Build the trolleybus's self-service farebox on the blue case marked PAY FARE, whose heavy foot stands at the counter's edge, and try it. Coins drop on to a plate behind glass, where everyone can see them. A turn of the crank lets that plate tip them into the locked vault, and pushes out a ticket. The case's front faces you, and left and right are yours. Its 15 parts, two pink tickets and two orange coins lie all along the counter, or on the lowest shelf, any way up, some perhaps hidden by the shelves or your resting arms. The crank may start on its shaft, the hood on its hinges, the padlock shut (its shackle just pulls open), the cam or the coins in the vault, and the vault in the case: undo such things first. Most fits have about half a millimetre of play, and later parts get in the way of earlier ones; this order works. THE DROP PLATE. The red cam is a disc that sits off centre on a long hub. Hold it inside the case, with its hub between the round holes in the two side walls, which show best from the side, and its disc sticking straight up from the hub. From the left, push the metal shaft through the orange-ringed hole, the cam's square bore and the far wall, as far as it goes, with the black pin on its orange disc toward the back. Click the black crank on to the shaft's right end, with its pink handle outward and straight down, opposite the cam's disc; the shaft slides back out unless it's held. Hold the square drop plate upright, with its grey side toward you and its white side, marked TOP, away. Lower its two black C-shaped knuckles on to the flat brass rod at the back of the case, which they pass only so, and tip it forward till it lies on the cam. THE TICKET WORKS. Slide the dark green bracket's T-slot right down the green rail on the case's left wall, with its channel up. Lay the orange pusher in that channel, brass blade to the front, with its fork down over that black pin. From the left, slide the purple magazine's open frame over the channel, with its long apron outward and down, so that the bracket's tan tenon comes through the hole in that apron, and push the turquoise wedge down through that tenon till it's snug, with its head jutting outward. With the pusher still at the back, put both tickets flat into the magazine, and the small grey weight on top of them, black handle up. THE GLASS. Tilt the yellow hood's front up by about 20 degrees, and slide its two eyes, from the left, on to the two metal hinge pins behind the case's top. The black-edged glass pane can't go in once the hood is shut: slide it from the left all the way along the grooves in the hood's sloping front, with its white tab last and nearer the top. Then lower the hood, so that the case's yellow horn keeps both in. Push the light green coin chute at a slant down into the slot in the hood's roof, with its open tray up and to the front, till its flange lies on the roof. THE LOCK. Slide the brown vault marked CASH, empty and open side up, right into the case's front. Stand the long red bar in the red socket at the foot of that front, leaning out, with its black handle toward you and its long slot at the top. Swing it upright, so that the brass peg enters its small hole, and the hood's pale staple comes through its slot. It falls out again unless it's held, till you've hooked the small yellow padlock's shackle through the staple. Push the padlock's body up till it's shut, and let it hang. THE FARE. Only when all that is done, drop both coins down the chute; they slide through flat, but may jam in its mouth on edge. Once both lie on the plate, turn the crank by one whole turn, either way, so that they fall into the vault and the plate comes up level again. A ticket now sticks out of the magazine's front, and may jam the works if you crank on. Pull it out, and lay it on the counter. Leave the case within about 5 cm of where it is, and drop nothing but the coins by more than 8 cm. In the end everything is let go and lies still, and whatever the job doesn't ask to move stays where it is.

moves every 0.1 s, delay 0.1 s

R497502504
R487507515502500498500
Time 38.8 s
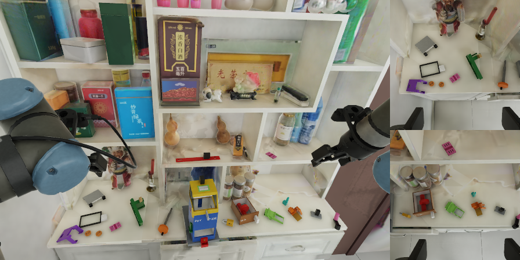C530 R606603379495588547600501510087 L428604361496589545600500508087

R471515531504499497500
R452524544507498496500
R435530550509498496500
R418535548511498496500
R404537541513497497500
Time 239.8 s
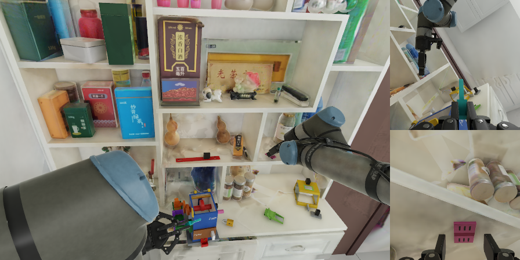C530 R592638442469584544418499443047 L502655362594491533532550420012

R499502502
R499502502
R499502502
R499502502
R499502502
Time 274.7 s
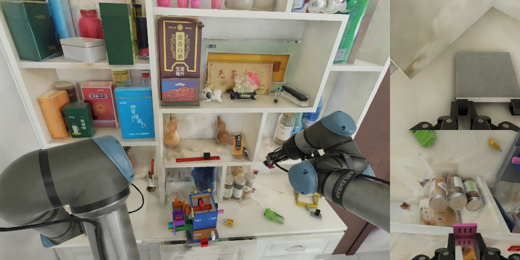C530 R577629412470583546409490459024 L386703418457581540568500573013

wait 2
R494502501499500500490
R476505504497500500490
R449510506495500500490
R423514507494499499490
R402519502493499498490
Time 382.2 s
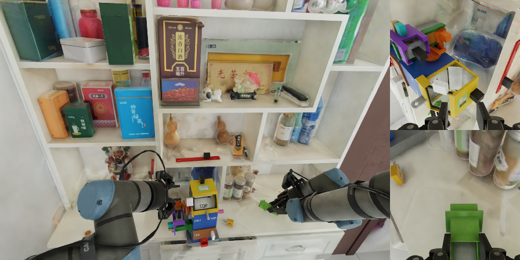C530 R589687410446580526549506587034 L491633374545561565486433573036

R441398482493509504490
R443397469493509504490
R450401459493509505490
R459411453494508505490
R470426453494507504490
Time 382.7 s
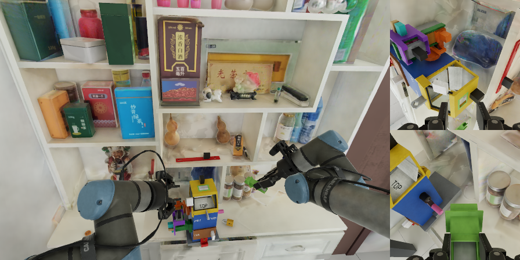C530 R564643398444580524560518578034 L491633374545561565486433573036

R480444460496505503490
R489465474497503502490
R496484488
R499495498
hold
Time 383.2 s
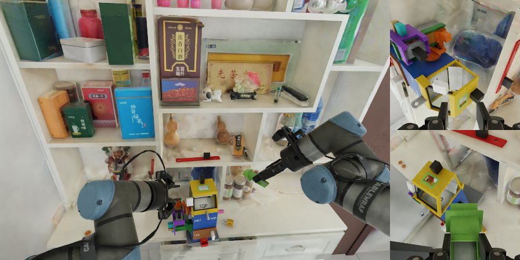C530 R558624384443579523564525573034 L491633374545561565486433573036

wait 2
R497499501499501500490
R491500502495503499490
R483502505489506498490
R474505506483508496490
R466506507479510493490
R460508505476512490490
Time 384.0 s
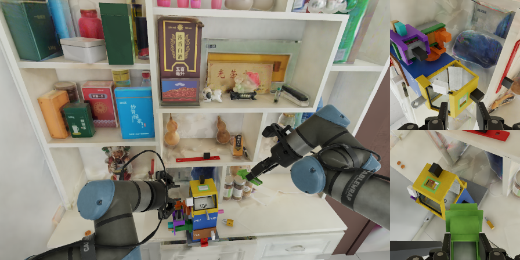C530 R551625386448584515570532563034 L491633374545561565486433573036

R456509504475515488490
R454510501476516486490
R454510497477516483490
R455511494480515482490
R458511491482515481490
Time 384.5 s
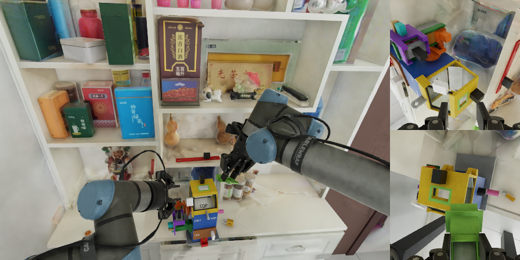C530 R531629386469595491589532532034 L491633374545561565486433573036

R463510490486513482490
R470507490489511484490
R477506492493508488490
R485504495496505492490
R493502498498502496490
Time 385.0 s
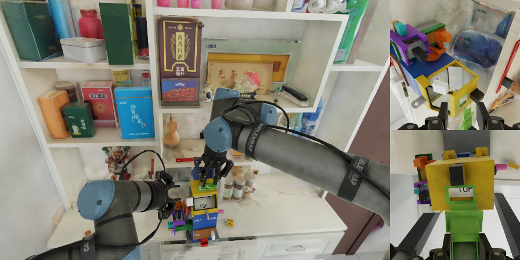C530 R517632382490597477599513511034 L491633374545561565486433573036

hold
hold
hold
hold
R500501501501501501490
hold
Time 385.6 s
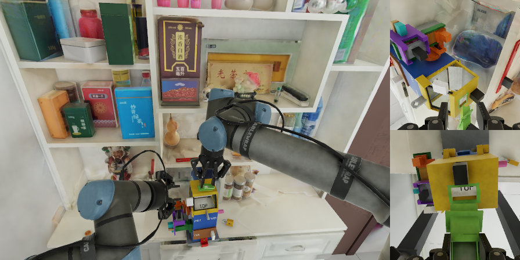C530 R516633381492597476599511509034 L491633374545561565486433573036

R500503502
R500502503
R499504504
R499504504
R499503503
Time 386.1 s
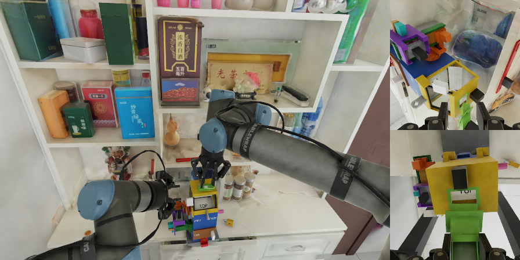C530 R516634382491597477599511509034 L491633374545561565486433573036

R500503503
R499503503
R499503503
R500502502
R501501502
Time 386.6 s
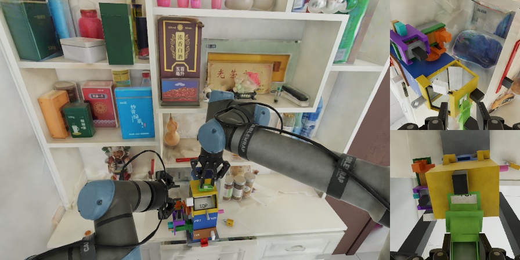C530 R516635383491597477599511509034 L491633374545561565486433573036

R502501502
R501502502501498498490
R500503501501496496490
R500503500501494494490
R500503500501494494490
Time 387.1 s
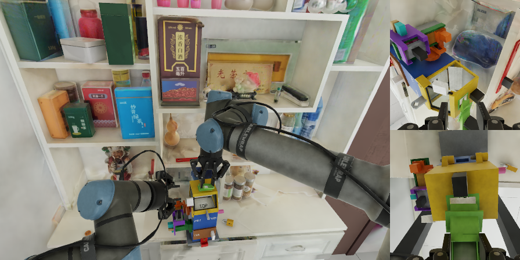C530 R516635384495597477599508512034 L491633374545561565486433573036

R499503501501495495490
R499503501501496496490
R499503501501496496490
R499502500501497497490
R499502501
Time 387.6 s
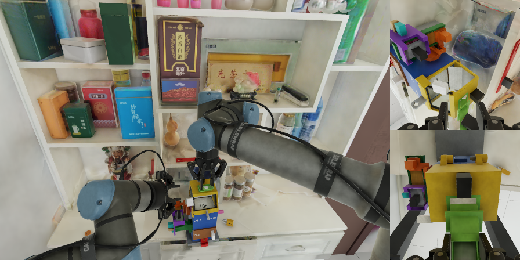C530 R516636384503598479598501519034 L491633374545561565486433573036

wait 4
R500502502
R500503502
R500504503
R500504503
R500503503
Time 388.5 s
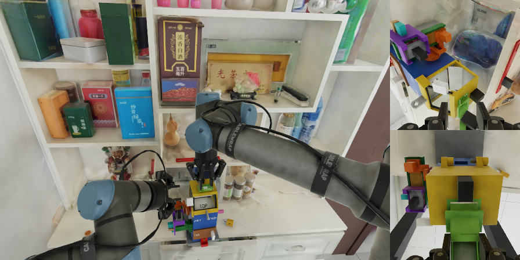C530 R515637385504598479598500520034 L491633374545561565486433573036

R500502502
R500502502
R500502502
R500502502
R500502502
